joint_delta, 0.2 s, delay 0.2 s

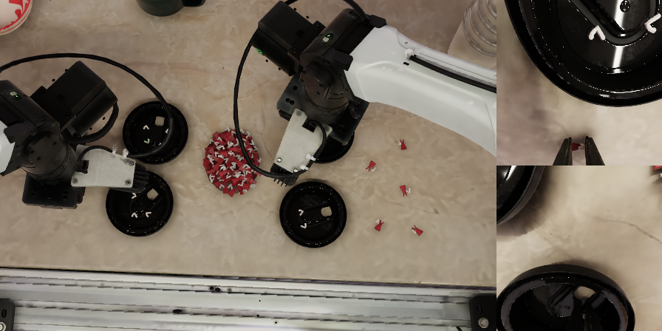R joints 48 123 90 -58 0 -102, 269 -103 17, -1 -1 -100, 51 86 -1, 5. L joints -41 94 51 -49 -1 54, 191 233 16, -2 3 -100, -100 9 2, 13. Camera 1 6 860, 24 -2 -97, -1 -100 1

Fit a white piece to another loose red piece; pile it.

R497430541436489564497 L492422590393512413497
